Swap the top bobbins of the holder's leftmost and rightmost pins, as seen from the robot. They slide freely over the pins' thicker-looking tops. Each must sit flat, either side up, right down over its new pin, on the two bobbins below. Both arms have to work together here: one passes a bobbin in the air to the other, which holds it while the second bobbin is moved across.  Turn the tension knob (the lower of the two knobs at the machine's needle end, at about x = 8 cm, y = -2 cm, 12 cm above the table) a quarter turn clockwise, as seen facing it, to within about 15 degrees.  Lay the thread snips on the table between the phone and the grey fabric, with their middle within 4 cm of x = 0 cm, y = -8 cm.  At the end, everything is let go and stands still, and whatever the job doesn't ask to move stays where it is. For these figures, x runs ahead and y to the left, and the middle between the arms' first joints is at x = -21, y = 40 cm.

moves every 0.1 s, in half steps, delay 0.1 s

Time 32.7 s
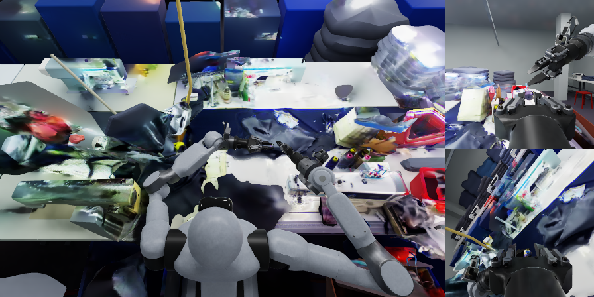C557 R569734406468544584565575486038e634712263 L567740406598493483483496402019e425760359

R482526503
R486522501
R490520501
R490516501
R492514501
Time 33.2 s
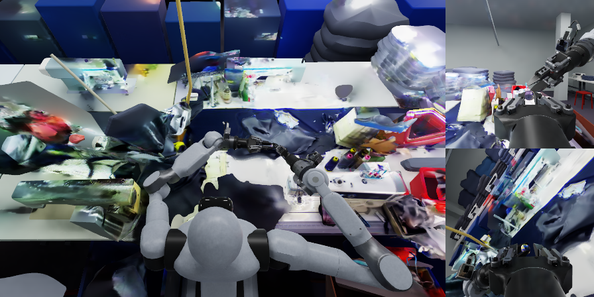C557 R565739407468545584565574485035e635712265 L567740406598493483483496402019e425760359

R492514501
R492514503
R492512501
R496506500500498500474
R500504500500498498474
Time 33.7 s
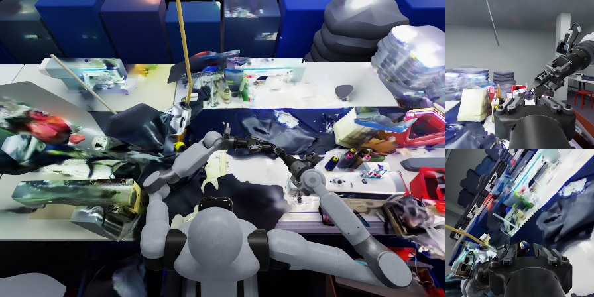C557 R564741407468544584565575485032e635713267 L567740406598493483483496402019e425760359

R502504500500500498482e500510502
R502502500500500500491
R502502500498500500491
R500502500498500500491
hold
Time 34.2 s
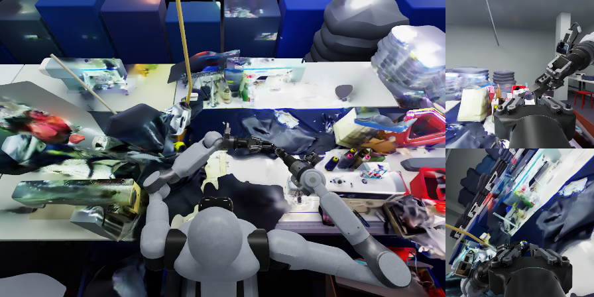C557 R564741407468545583565574485019e635714267 L567740406598493483483496402019e425760359

hold
hold
hold
hold
L500500500500500500525
